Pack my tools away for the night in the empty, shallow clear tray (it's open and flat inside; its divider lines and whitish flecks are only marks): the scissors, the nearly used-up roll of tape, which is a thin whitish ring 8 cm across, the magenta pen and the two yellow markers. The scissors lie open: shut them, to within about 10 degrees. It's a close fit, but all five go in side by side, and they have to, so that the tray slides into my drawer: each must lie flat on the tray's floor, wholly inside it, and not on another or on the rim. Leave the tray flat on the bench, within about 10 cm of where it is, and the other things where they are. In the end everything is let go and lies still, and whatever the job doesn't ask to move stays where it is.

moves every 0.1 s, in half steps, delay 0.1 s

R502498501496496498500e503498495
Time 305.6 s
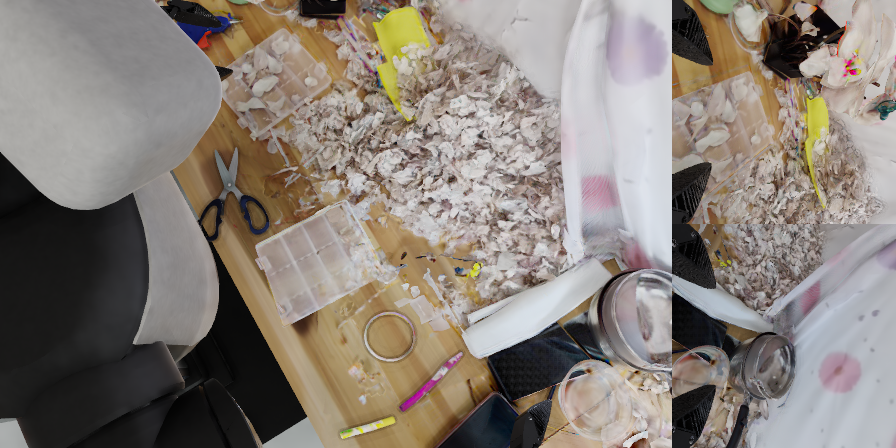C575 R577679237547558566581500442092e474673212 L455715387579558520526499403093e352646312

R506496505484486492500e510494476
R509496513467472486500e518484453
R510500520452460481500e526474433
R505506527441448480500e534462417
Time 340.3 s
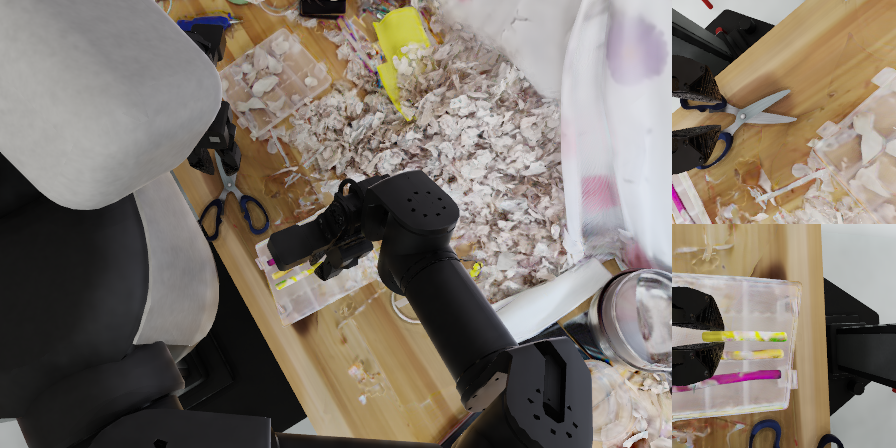C575 R491733292470594485455500589010e537630233 L450720331499599485600500492021e408627401

R496508507
R495506511
R493502514
R495500515
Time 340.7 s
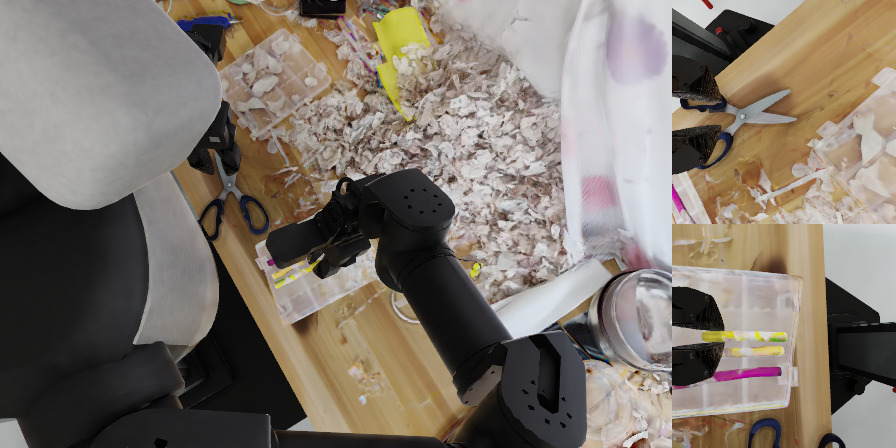C575 R490734294470594485454500589010e537631234 L450720331499599485600500492021e408627401

R496500513
R496498513
R496498513
R497498512
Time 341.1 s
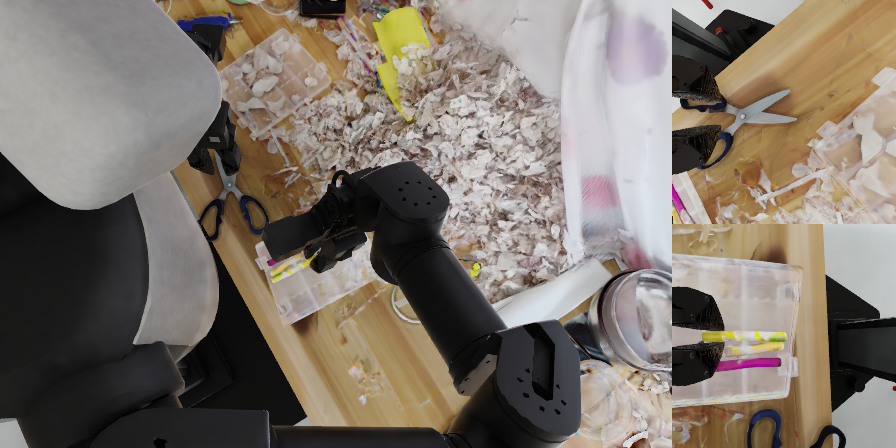C575 R488734296470594485454500589010e536632237 L450720331499599485600500492021e408627401

R499500511
R497498510
R497498510
R499498506
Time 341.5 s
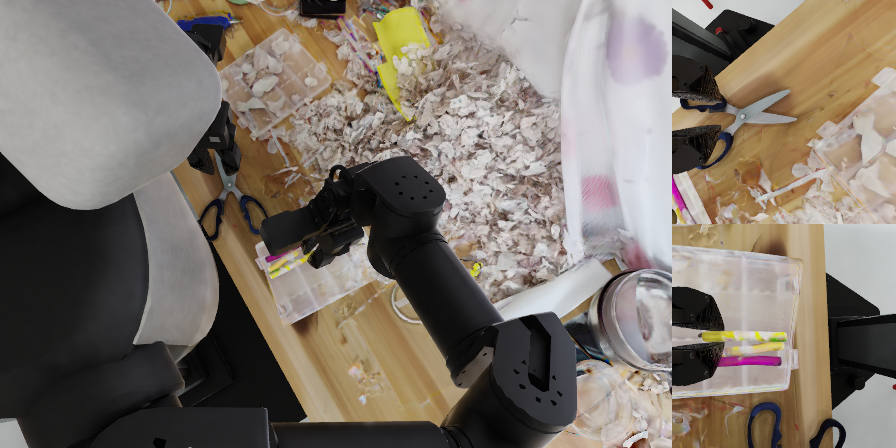C575 R488734298470594485454500589010e536633238 L450720331499599485600500492021e408627401

R498498508
R497498510
R497498512
R499500511
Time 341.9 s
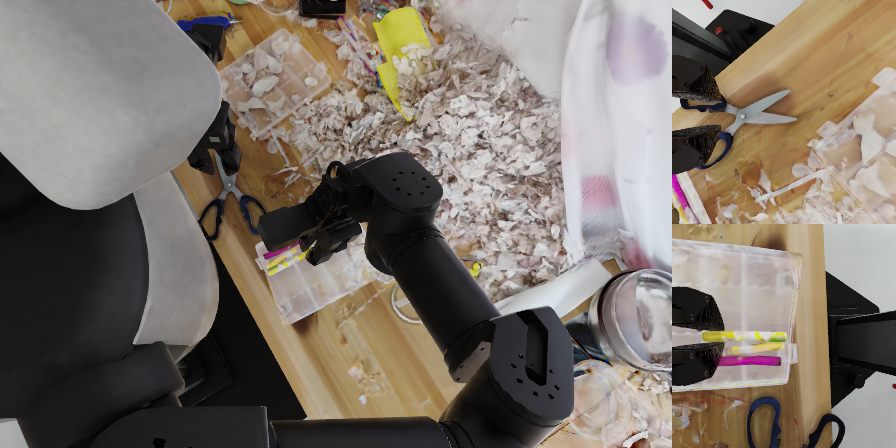C575 R487734299470594485454500589010e536633240 L450720331499599485600500492021e408627401

R499500511
R497498510
R498498508
R500498504
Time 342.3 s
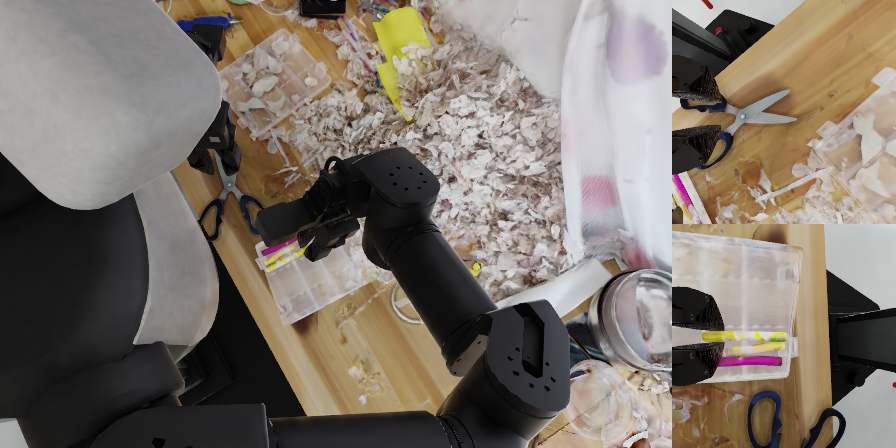C575 R486734301470594485454500589010e535633241 L450720331499599485600500492021e408627401

hold
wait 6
R500500500500500500514
R500500500500500500507
R500484500
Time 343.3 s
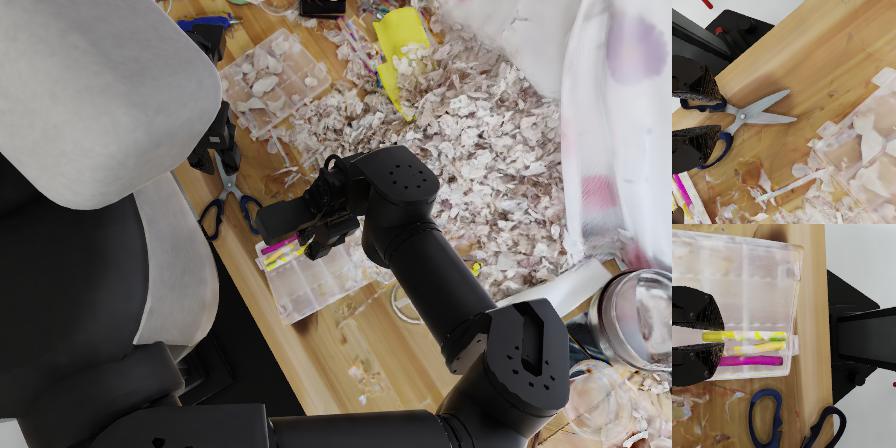C575 R486734301470594484454500589017e536633241 L450720331499599485600500492021e408627401

R501470498
R505478489
R507494477
R506502470
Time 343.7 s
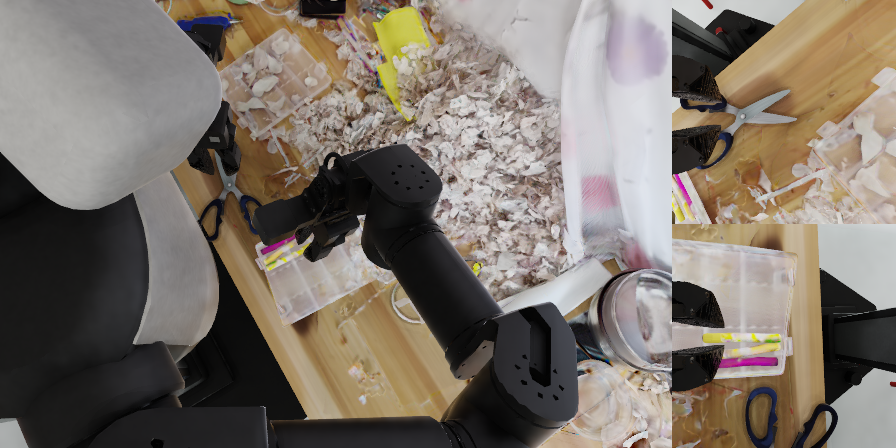C575 R486730299470594485454500589017e536632238 L450720331499599485600500492021e408627401

R504502469
R504514482
R504526491
R502526496
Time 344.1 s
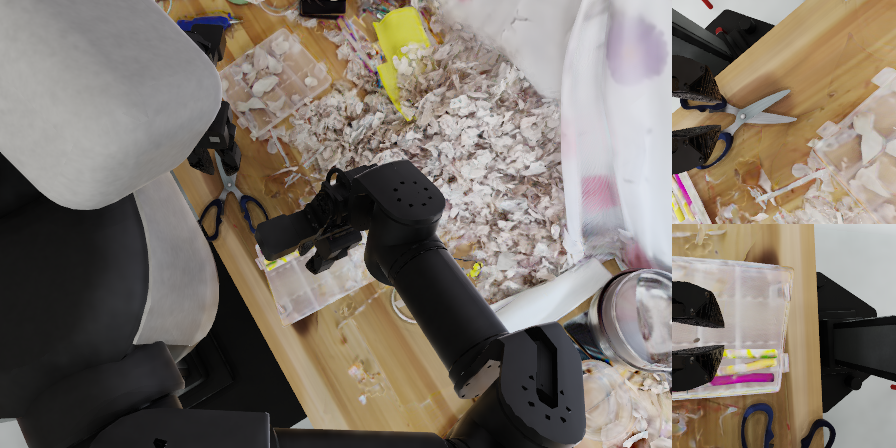C575 R487732295470594485455500589017e537632236 L450720331499599485600500492021e408627401

R493514505
R489504519
R489500519
R492500516
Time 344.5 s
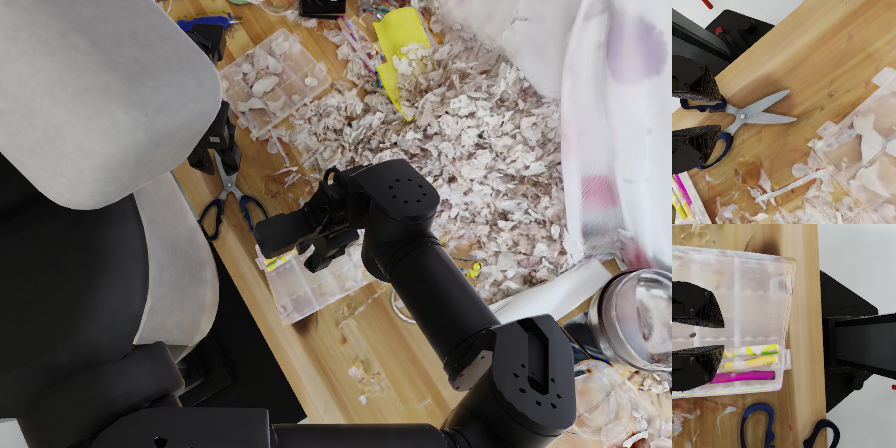C575 R486734298470594485454500589017e536633237 L450720331499599485600500492021e408627401

R496474507
R498448504
R535436484500516500500
R569438463500534500500
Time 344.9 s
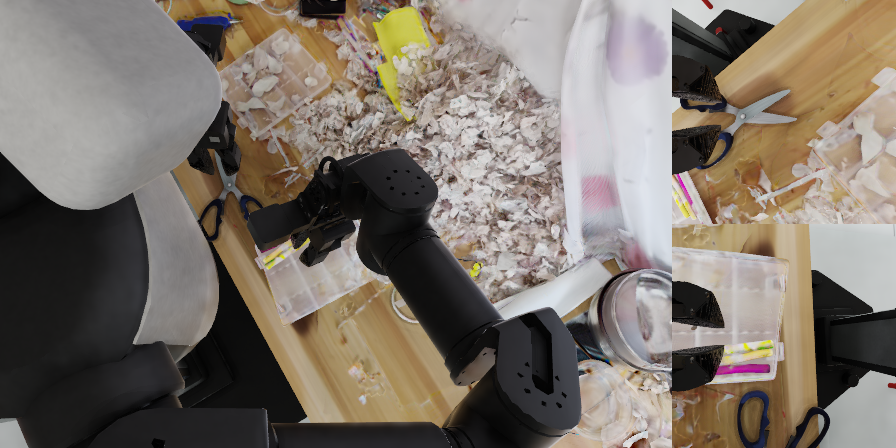C575 R488724296468594486461500592017e537628230 L450720331499599485600500492021e408627401

R589440450501542498500
R584436452503538499500
R551460474503522499500
R521486494501508498500
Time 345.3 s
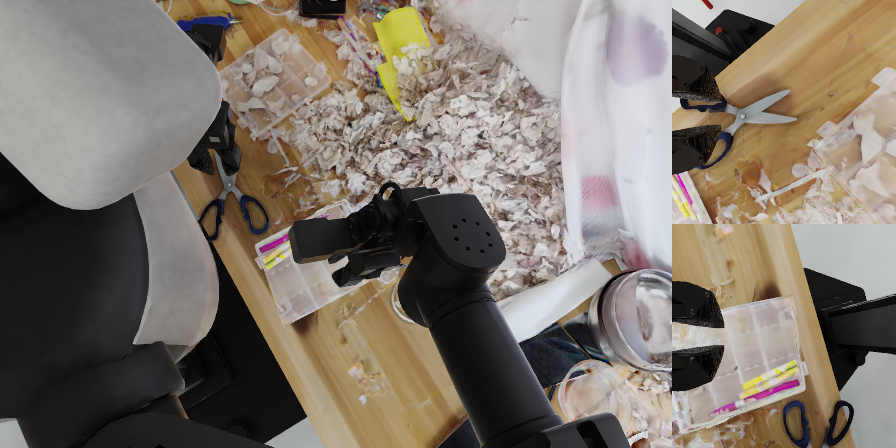C575 R502715288466594494482500598017e539622216 L450720331499599485600500492021e408627401

hold
hold
hold
R534520490501518503500e492502476
R613564451501560503500e472504420
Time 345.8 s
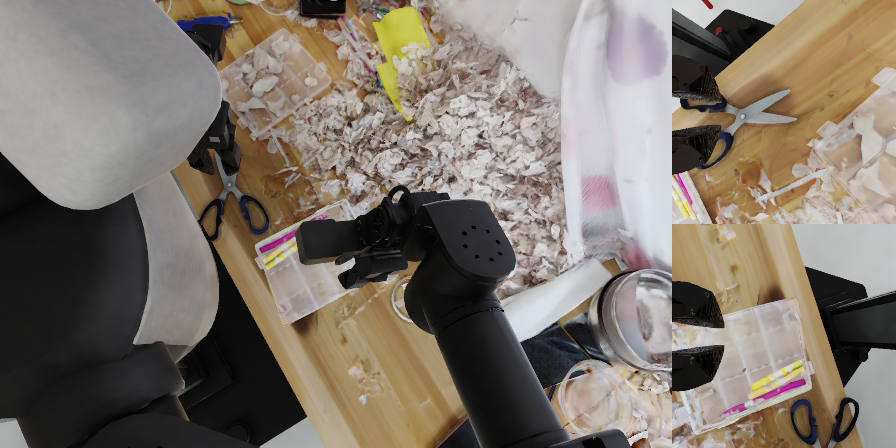C575 R503716289465594496485499599017e537621210 L450720331499599485600500492021e408627401

R687602387498594499500e453500377
R667588368495580497500e453494395
R579542421495538497500e476496453
R514508485500508500500
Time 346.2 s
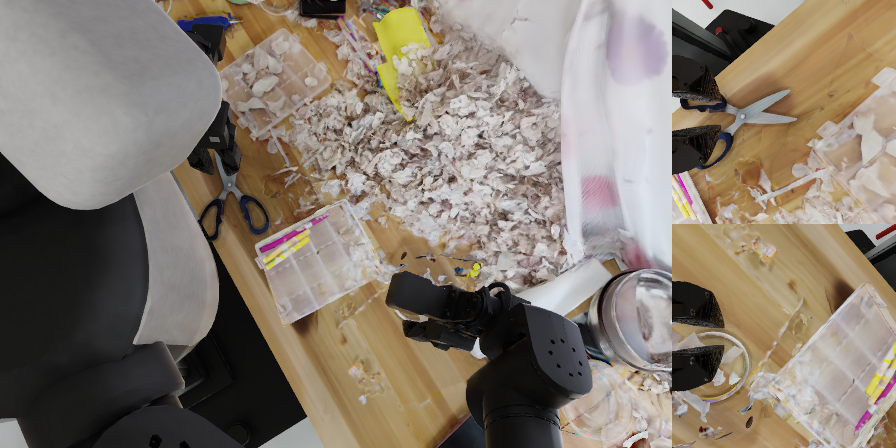C575 R531731269468594511534500594017e531621196 L450720331499599485600500492021e408627401

R498498504
hold
hold
hold
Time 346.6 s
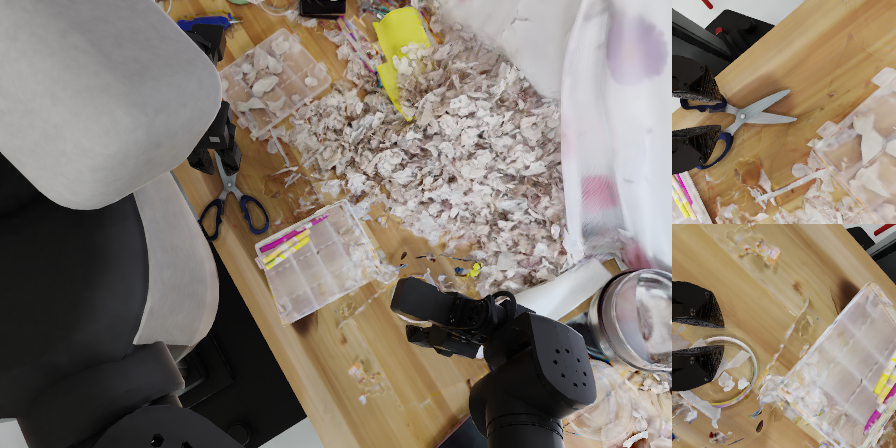C575 R531731270468594512534500594017e531621195 L450720331499599485600500492021e408627401

R499504502
R498506504
R496508503
R497510501
R498512499
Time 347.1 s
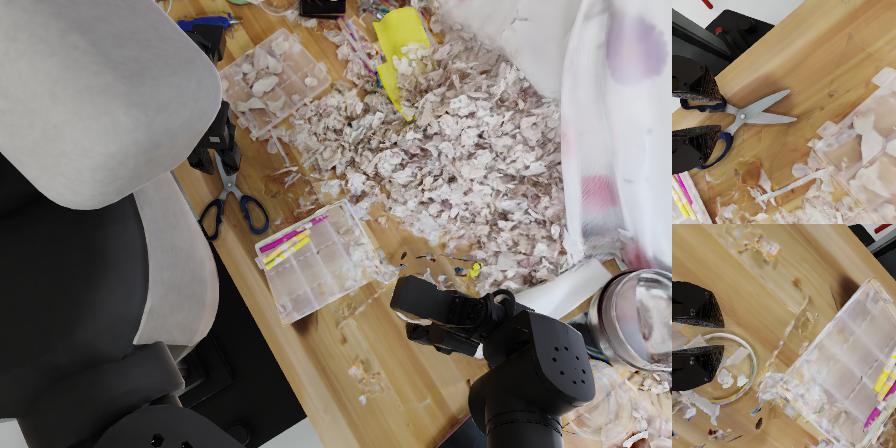C575 R531732271468594512534499594017e531621196 L450720331499599485600500492021e408627401

R499512497
R497512496
R497512496
R495512496
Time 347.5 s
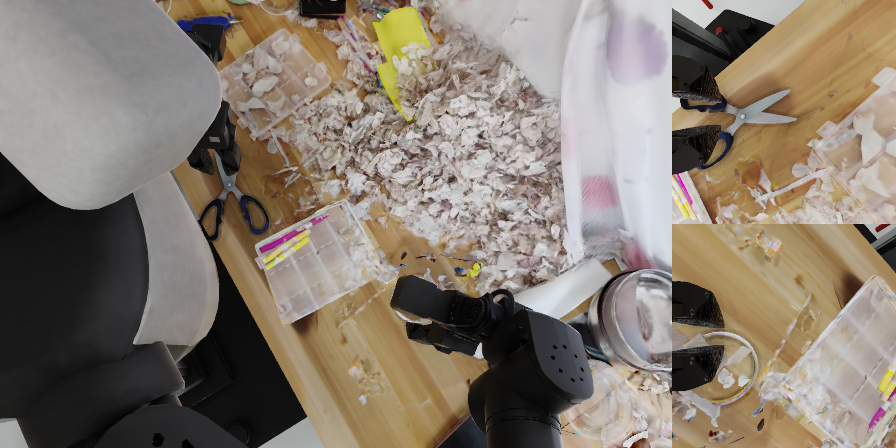C575 R531733271468594512534499594017e531622196 L450720331499599485600500492021e408627401

R495512496
R495510496
R497508496
R497506496
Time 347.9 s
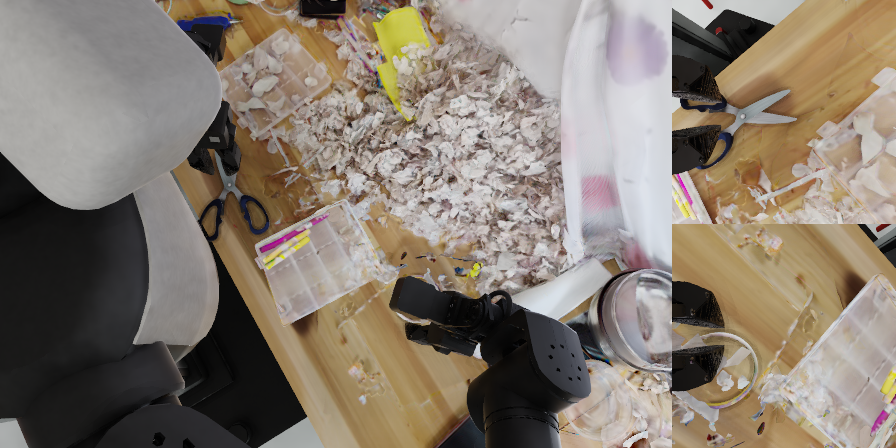C575 R531735271468594512534499594017e532622197 L450720331499599485600500492021e408627401

R496504498
R496502498
R496502498
R497502496
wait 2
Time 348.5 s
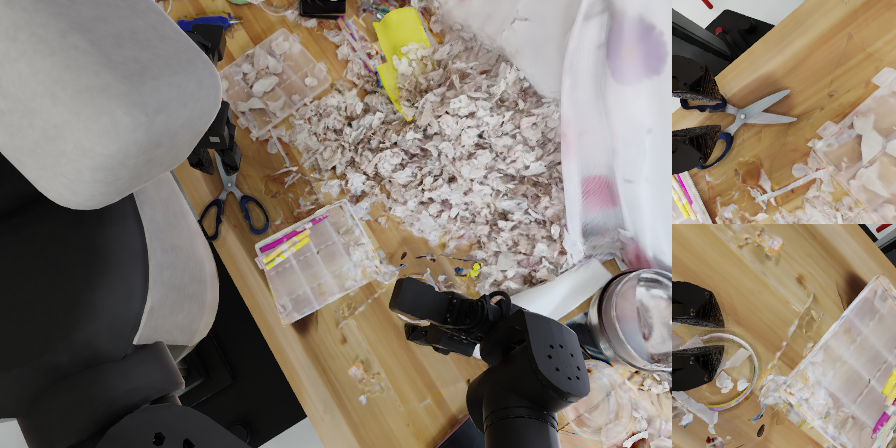C575 R531735270468594512534500594017e532623197 L450720331499599485600500492021e408627401

hold
hold
R500500500500500500483
R500500500500500500483
R500500500500500500490
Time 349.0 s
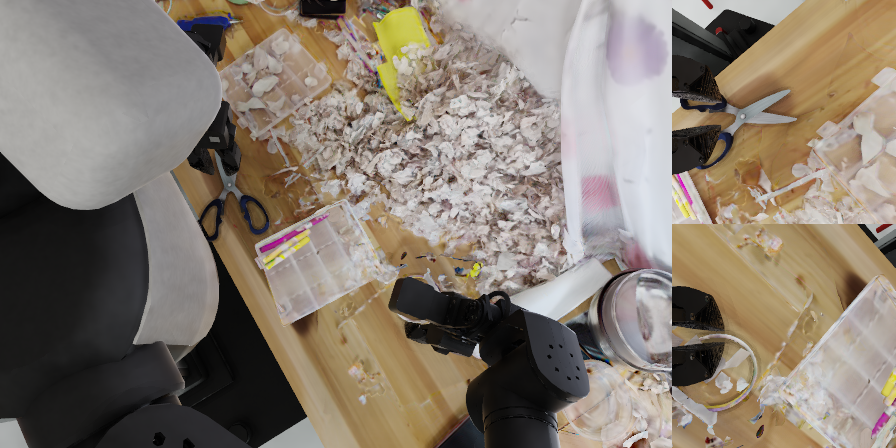C575 R531735271468594512534500594004e532622197 L450720331499599485600500492021e408627401

hold
R497498492
R495496482
R494472479
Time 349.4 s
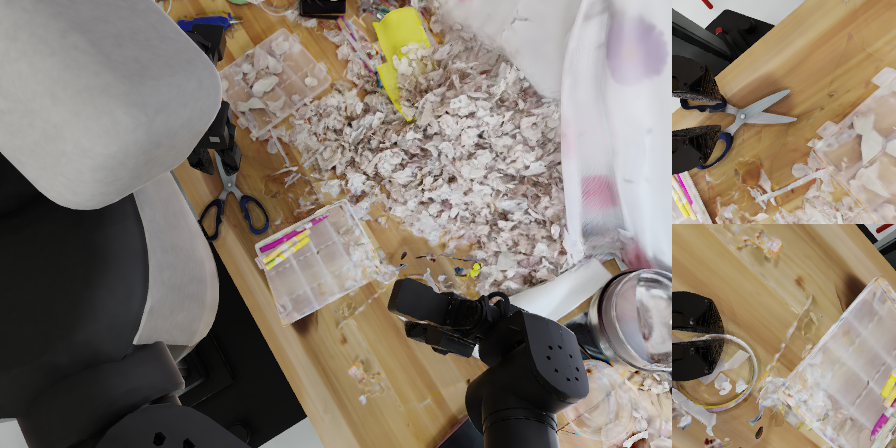C575 R530735269468594512533500594004e531621196 L450720331499599485600500492021e408627401

R494448484
R471434519500488500497
R448432552501474498497
R428432574503466499497
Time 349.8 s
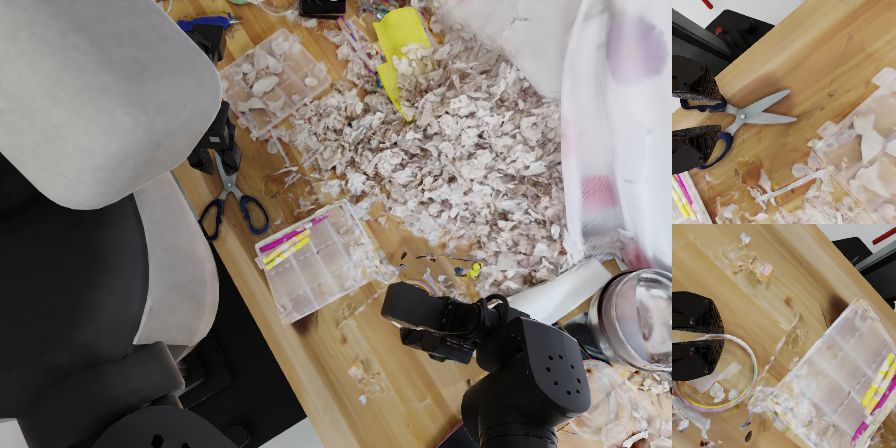C575 R524724270467594507525501597004e531618194 L450720331499599485600500492021e408627401

R430432570503466499497
R460458545503480499497
R490484520503494499497
R506498501
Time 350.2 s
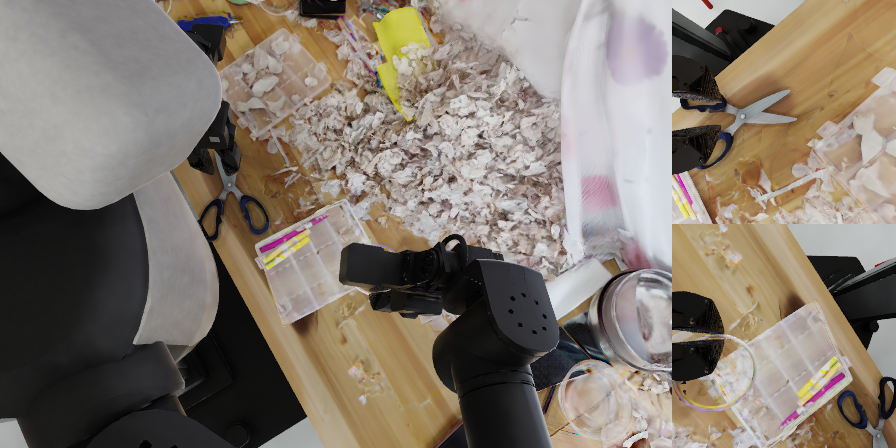C575 R514716279466594504511500599004e534618199 L450720331499599485600500492021e408627401

R504498500
R504498502
R504498502
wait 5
R484518514500498500497e503516517
R448554548498492499497e507552555
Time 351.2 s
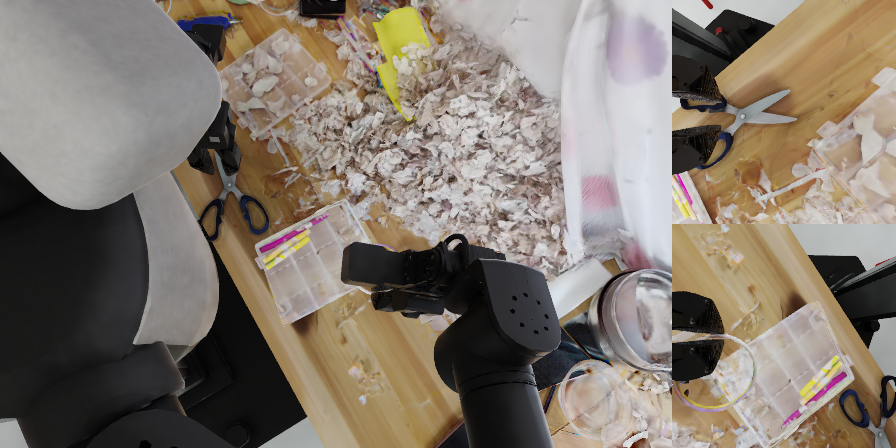C575 R515717280467594504511500599004e534621202 L450720331499599485600500492021e408627401

R404578578499488502497e503586586
R401562570503490504497e495578573
R447528532e493538532
R488506507
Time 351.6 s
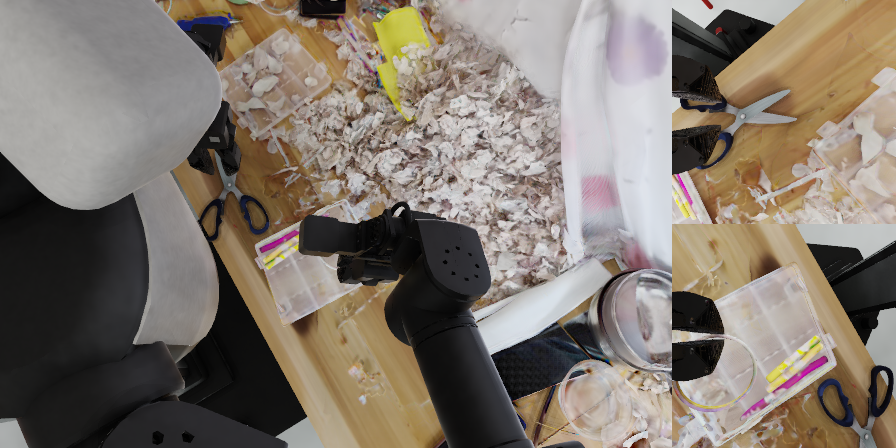C575 R500728292466594502505500600004e534631212 L450720331499599485600500492021e408627401

hold
hold
hold
R498516504e498506508
R496542509e498516521
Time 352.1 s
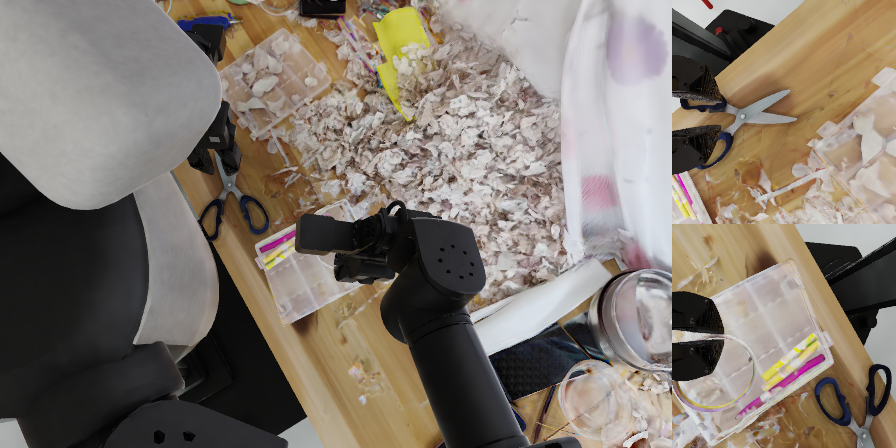C575 R501728293467594503506499600004e534632213 L450720331499599485600500492021e408627401

R493548505e498518523
R494528499e497510514
R496508498
hold
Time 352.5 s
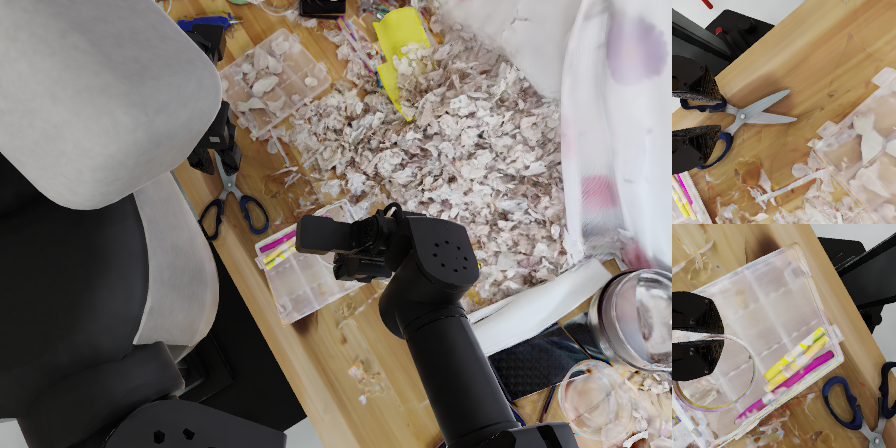C575 R500734294466594502506500600004e534634216 L450720331499599485600500492021e408627401

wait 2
R498500499499500502514
R498500499499500502511
R500474500500500500508
R500448500
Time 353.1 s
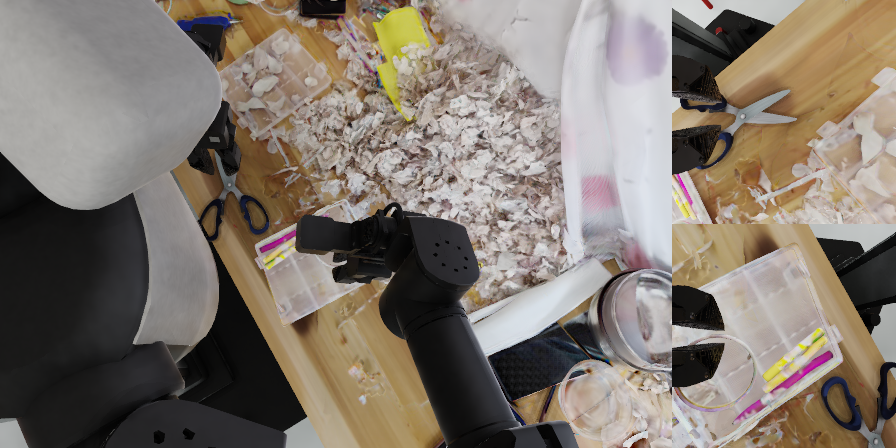C575 R499732293466594502505500600013e534632213 L450720331499599485600500492021e408627401

R524434469
R547434436
R560438418
R557436423
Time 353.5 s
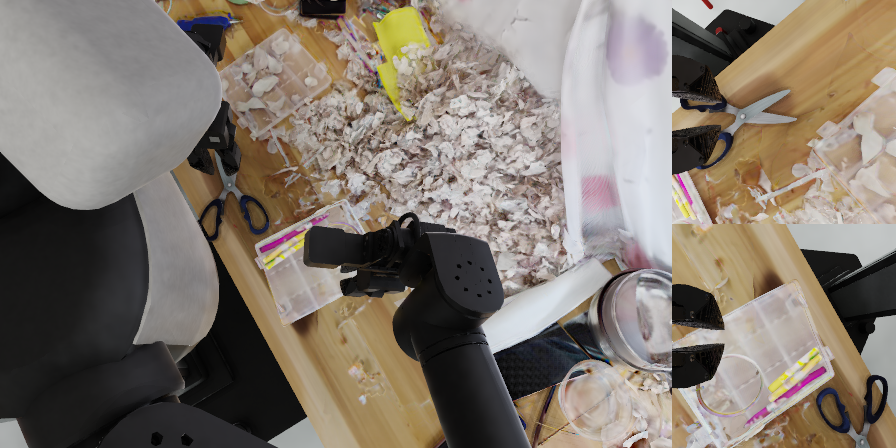C575 R506720283465594502505500600013e533625203 L450720331499599485600500492021e408627401

R557436423
R558436422
R558436422
R558436422
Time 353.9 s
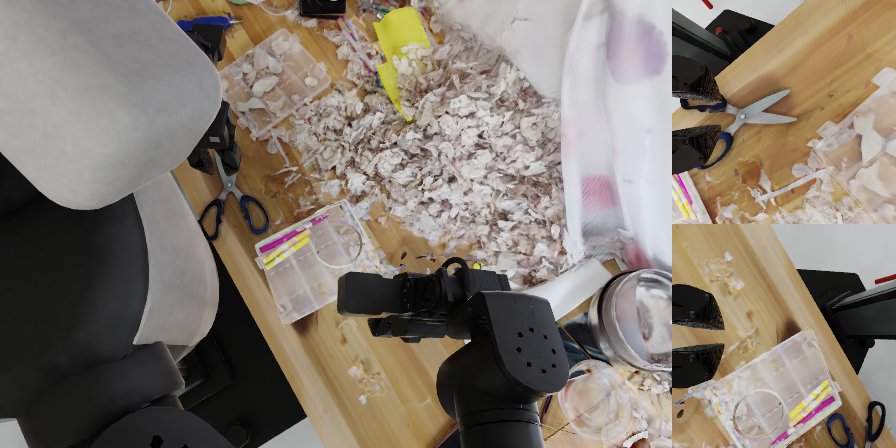C575 R517706265465594502504500600013e527613186 L450720331499599485600500492021e408627401

R558436422
R561438421
R561438421
R561438421
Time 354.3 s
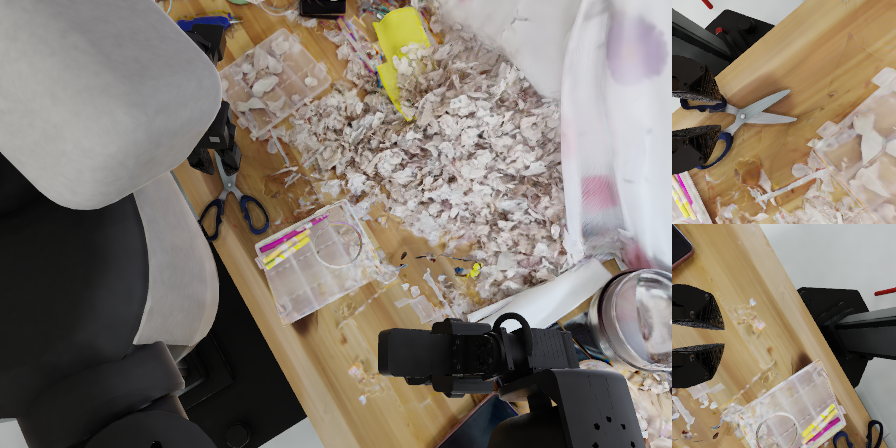C575 R526695250465594502504500600013e520607178 L450720331499599485600500492021e408627401

R540462455
R518486486
hold
hold
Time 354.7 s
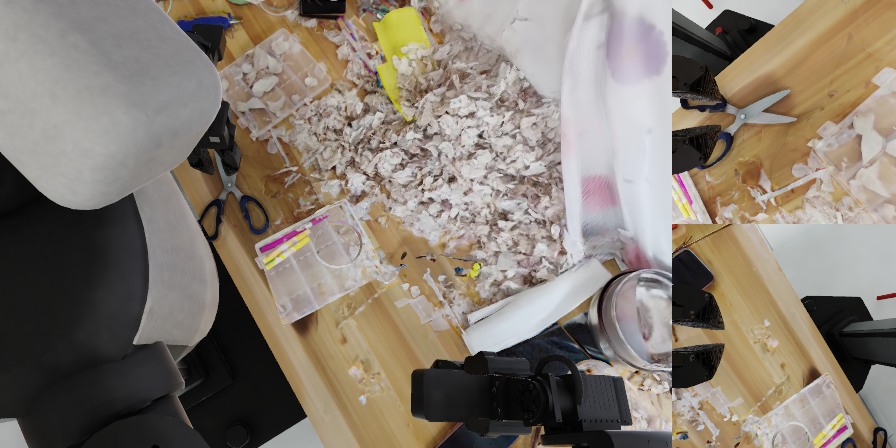C575 R531690245466594502506500600013e517604174 L450720331499599485600500492021e408628401

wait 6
L503520479497492501540
L509538458496484500540
L508544448496484500540
L506536456496486500527
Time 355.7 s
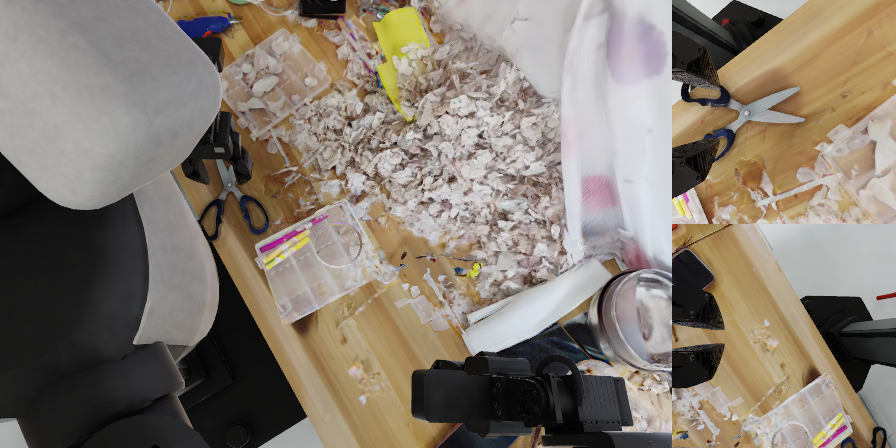C575 R531690245466594502506500600013e517604174 L452726325501599483600499501060e411634398

L504530464495488502515e490552471
L503518479497492501507e484536479
L499516484497494501500
L503516484498494499500
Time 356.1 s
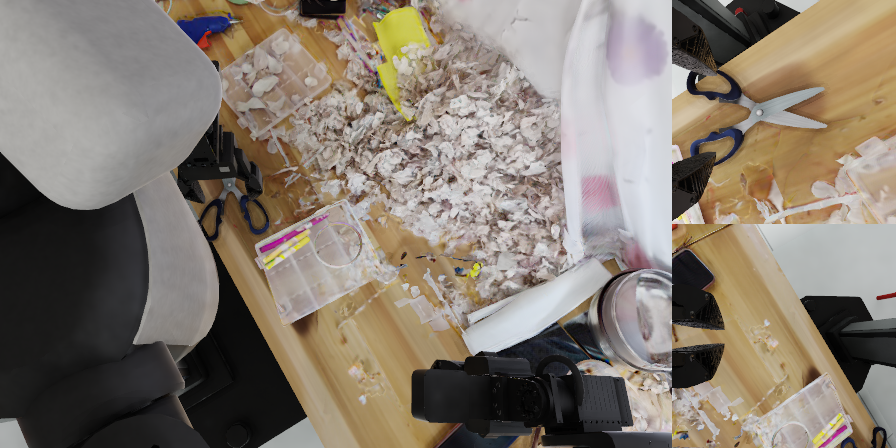C575 R531690245466594502506500600013e517604174 L453730320502598481600500507075e411642393

L503516484498494499500
L501512485497494501500
L502512487
L503512488500496500500
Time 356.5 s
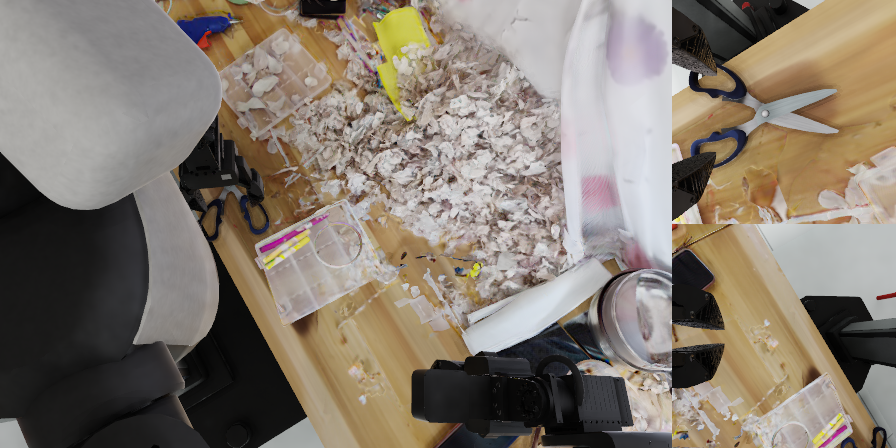C575 R531690245466594502506500600013e517604174 L453733317503598480599499511075e410646390

L503510488500496500500e490522484
L502510487499496502500e487520485
L497508492
L501504498
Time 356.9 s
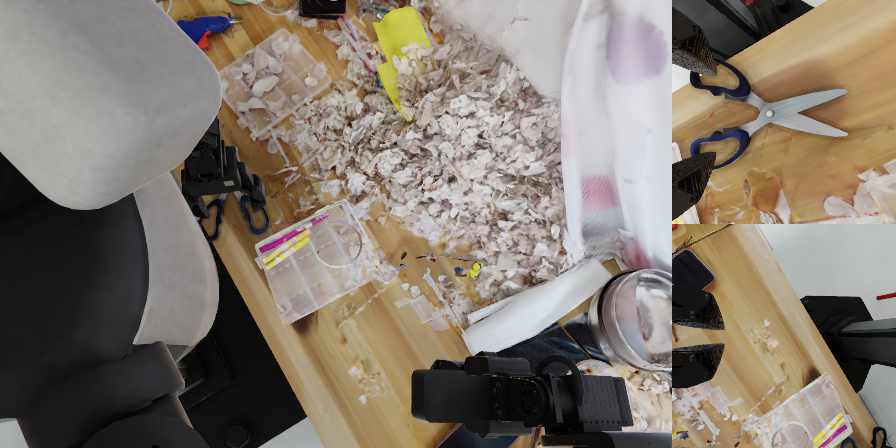C575 R531690245466594502506500600013e517604174 L454734316503598479599500513075e409649389

hold
hold
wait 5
L499506497500498500500
L499512497
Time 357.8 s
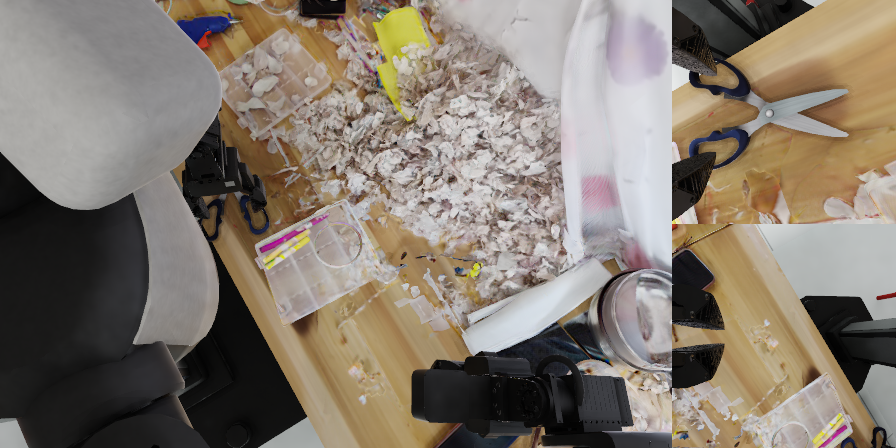C575 R531690245466594502506500600013e517604174 L454735316503598479599500514075e409649388

L499510497
L500508500
L503508499
L502510501
